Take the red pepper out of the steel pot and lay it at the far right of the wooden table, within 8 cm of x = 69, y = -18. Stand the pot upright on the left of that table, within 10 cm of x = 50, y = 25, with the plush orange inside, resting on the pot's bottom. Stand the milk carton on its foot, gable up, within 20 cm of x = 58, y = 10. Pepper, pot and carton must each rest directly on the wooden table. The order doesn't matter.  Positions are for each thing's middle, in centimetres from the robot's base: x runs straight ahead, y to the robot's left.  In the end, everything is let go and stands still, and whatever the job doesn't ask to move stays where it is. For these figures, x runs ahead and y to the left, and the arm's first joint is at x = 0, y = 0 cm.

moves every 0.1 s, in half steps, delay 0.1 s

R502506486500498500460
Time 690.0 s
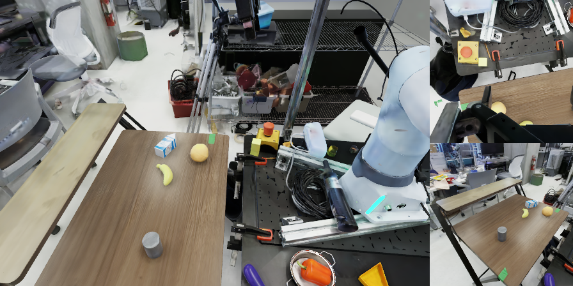C543 R525554393525595481476487404088e615480356

R503514473499498502460
R506530437492488507460
R509542407485478513460
R514554377478466521460
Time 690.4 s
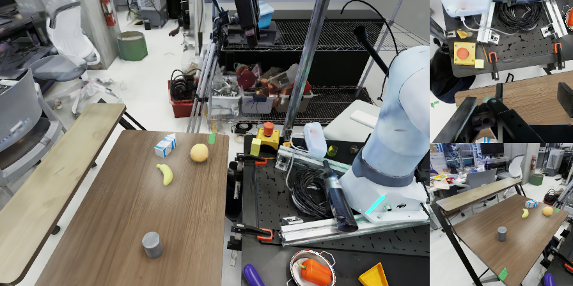C543 R525557389526594479478485404060e616481355

R521562362475460526465
R525564358474458528475
R527564358473458530485
R524556375477464527495
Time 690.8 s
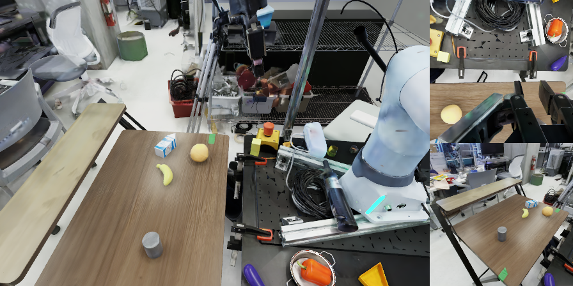C543 R526566370523593472499471404022e623482354

R521548391480470524500
R517534420487480518500
R511524441492488514500
R505512465495494511500
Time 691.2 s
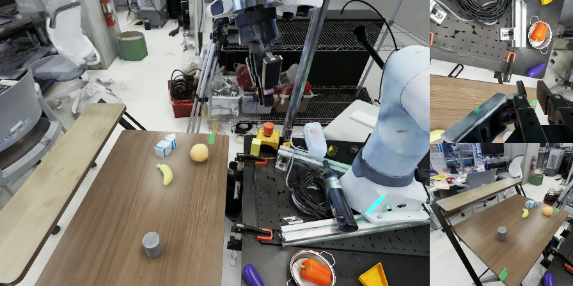C543 R529573354520592466516463408020e629483355

R500504480496498509500
R499498488497500507500
R498496490497500507500
R497496492499500506500
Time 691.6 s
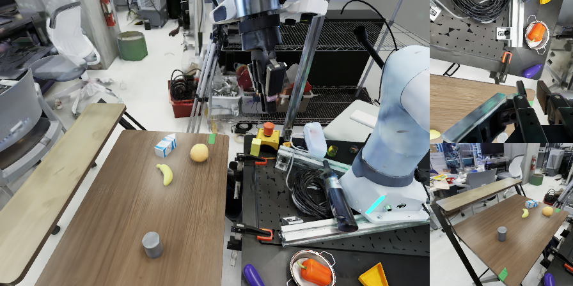C543 R530575352520592465518462409020e631484355

R497496492499500506500
R499498493
R501498494
hold
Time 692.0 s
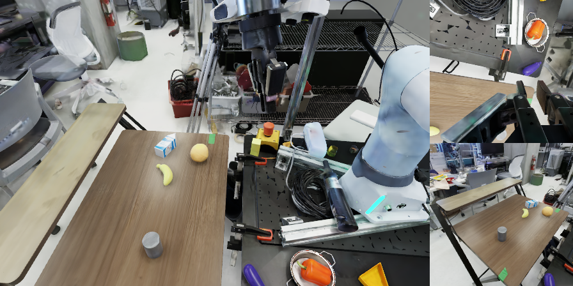C543 R529574351518592465518462409020e632484355

hold
hold
hold
hold
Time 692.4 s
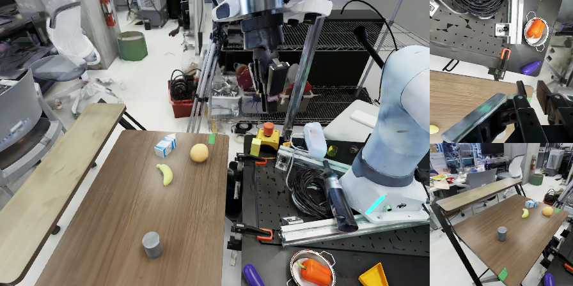C543 R530574351517592465519462409020e634485354

hold
R500510491
R501520483500498500500
R507544461499486502500
R512564444500474504500
R518582427502458510500
R519594419503444512500
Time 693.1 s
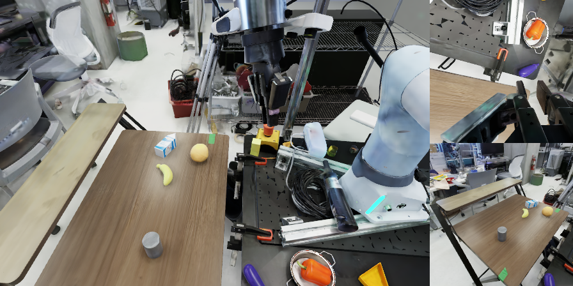C543 R531582343518593467530463412020e633484355

R521598415503436512500
R521598415502434514500
R518600416502432514500
R517600418502432514500
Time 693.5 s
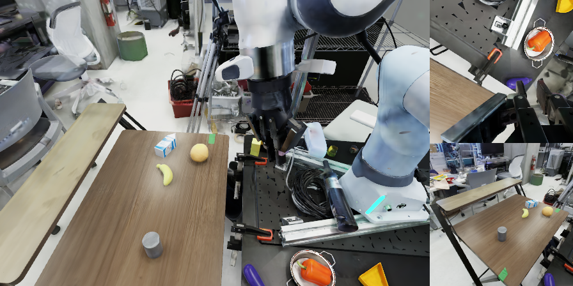C543 R534596330519595475560469426020e630484357

R518602421502430514500
R518604422503430512500
R519608425503430512500
R519612425503430512500
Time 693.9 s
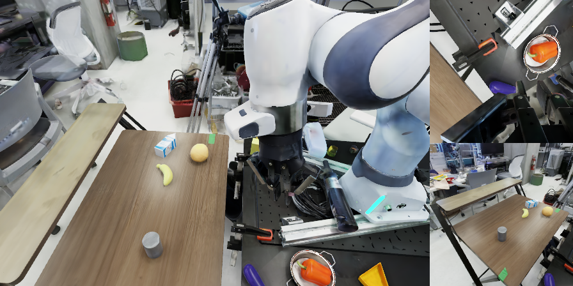C543 R537611317518597484585477452020e621482356

R520612432504436511500
R519610438504440511500
R519606449502454505500
R520602456501468503500
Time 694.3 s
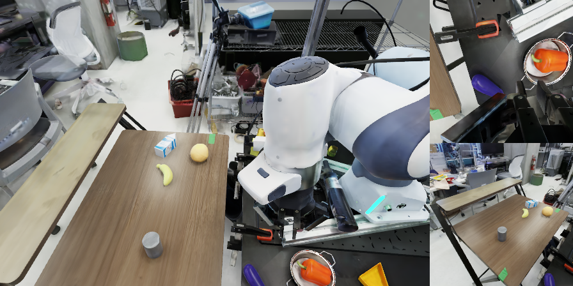C543 R541624309514599491596484477020e610480352

R517592468501482498500
R515584476501490498500
R510566483500494496500
R508552486
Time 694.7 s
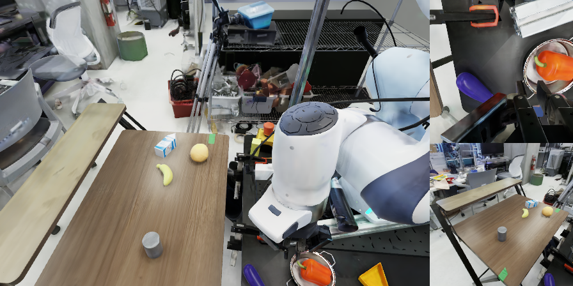C543 R544637304514599493598486487020e598481345

R502532490
R496518489
R494508489
R492504488
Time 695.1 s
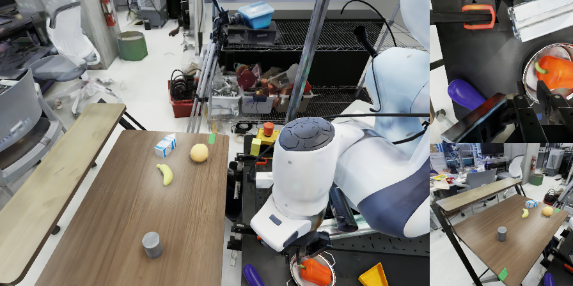C543 R545641304515599493598485487020e592482342

R494504489
R496504489
R498506490
R499506493
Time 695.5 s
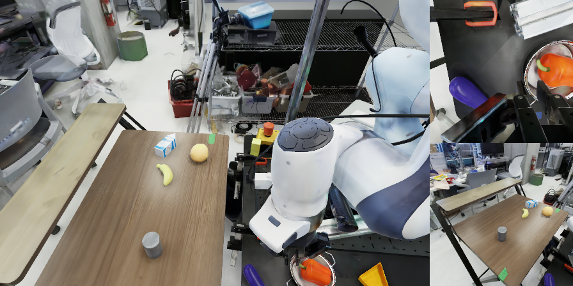C543 R545641303515599493598485488020e591482341

R500504496
hold
hold
hold
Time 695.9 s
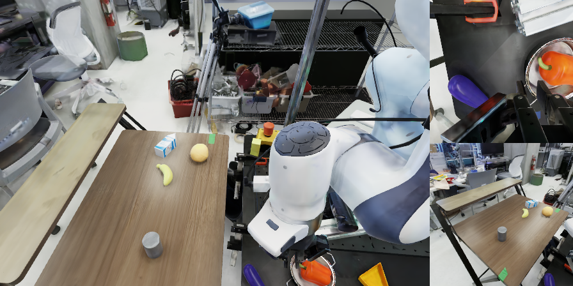C543 R544642302515599493598484488020e590483340

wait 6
R504510502
R507522503
R510538502
R512554503
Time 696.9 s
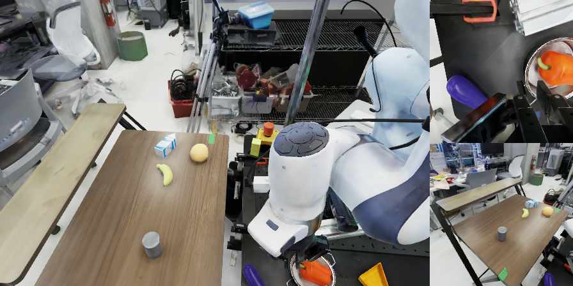C543 R545643302516598492598483488020e589483340

R510558502
R508560501
R504550502
R498542499
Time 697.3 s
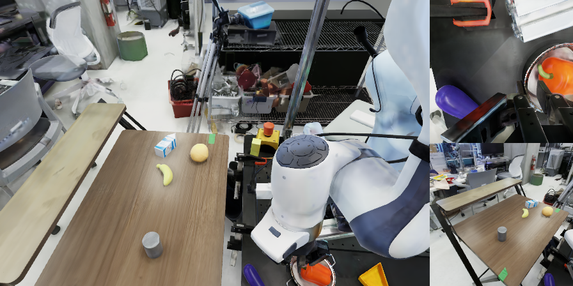C543 R547650303516598492598483488020e583486336

R495528498
R492520499
R492512499
R491508500
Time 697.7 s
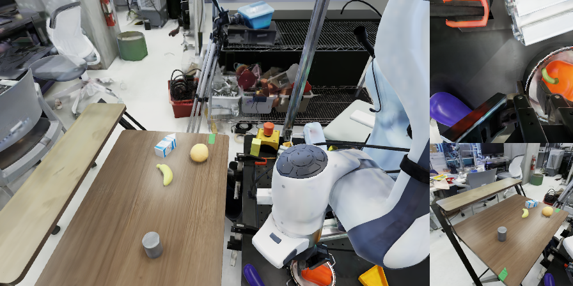C543 R548653302517598493598483488020e579487333

R491506500
R490506502
R493506501
R497506503
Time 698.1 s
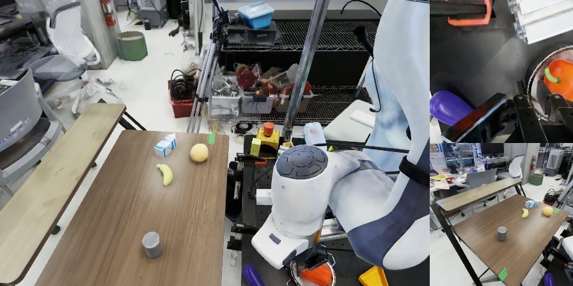C543 R547653302516598492598483488020e579488333

R497504503
hold
hold
hold
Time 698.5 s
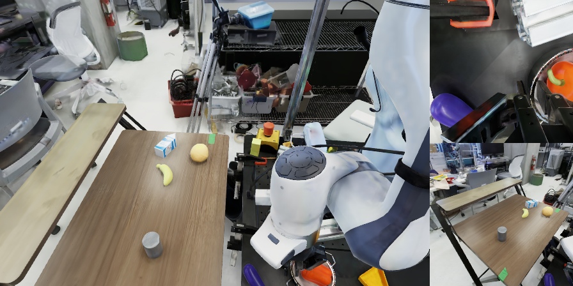C543 R547654302516598493598484488020e577488333

hold
hold
R502500501502498501480
R502500501502498501480
R502500501502498501484
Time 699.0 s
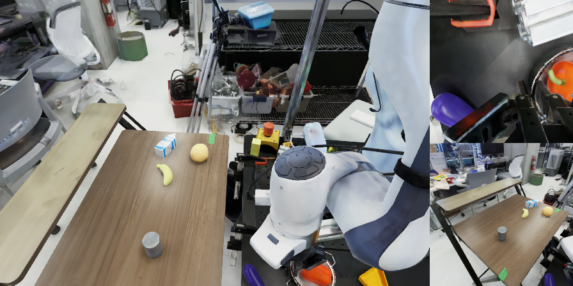C543 R547654302516598492598484488012e577488333

R502500501502498501491
R502500501500500500492
R502500501500500500492
hold
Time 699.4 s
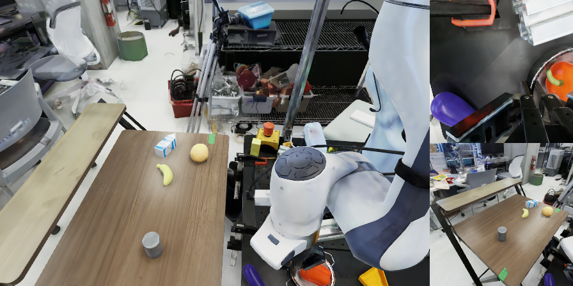C543 R547654302516599493598484489008e578488333

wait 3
R502482501
R502464501
R497430501
R493400501
R492398503
R494406508
